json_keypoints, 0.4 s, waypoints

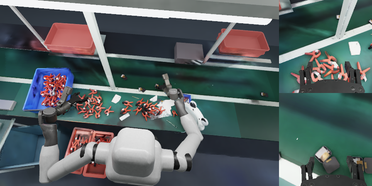R 600 -167 50, 65 29 -70, 41 -91 0, 72. L 365 432 218, 75 -32 -58, -38 -92 1, 72. Camera 28 -7 1130, 40 2 -92, 9 -100 2
{"right": {"points": [522.7, -201.9, 134.8, 581.8, -125.2, 50.2, 619.2, -209.6, 50.2]}, "left": {"points": [274.7, 469.8, 286.5, 347.4, 389.0, 217.8, 382.9, 474.4, 217.2]}}

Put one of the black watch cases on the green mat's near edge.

{"right": {"points": [528.3, -203.6, 128.7, 578.4, -126.6, 40.3, 620.0, -202.2, 40.1]}}
